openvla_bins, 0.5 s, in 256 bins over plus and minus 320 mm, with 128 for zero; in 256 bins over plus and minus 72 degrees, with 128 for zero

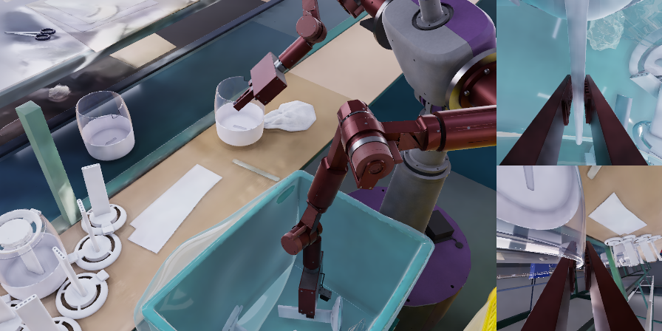R -28 -177 1281, -71 59 39, 6 60 -79, 7. L 177 415 1250, 5 87 48, -27 48 -84, 11. Camera 950, 0 -72 -70

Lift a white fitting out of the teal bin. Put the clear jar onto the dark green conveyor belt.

128 125 125 128 128 128 0 128 128 128 128 128 128 0
